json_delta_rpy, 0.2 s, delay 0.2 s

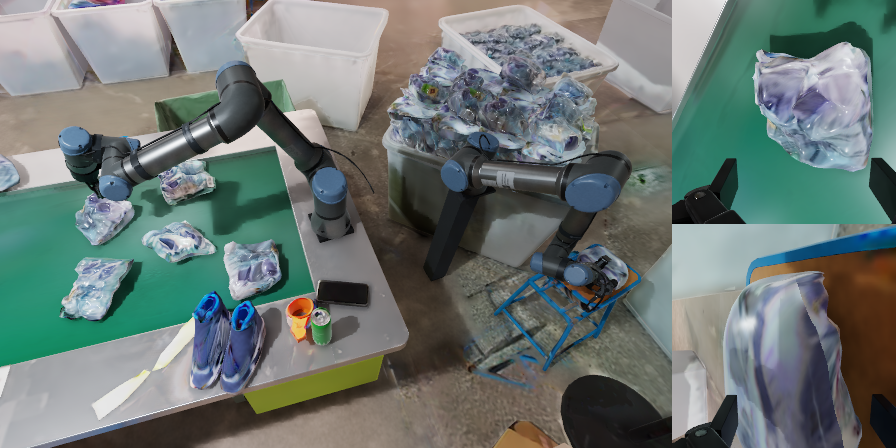R -475 -631 -152, 14 -81 -57, -10 57 -82, 87. L 284 1062 210, 41 29 -86, -71 -50 -50, 87. Camera -853 612 1112, 59 -23 -77, -36 -93 0

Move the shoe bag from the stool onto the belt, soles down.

{"right": {"position": {"x": 1.7, "y": -9.9, "z": -1.6}, "grip": 1.00}, "left": {"grip": 1.00}}
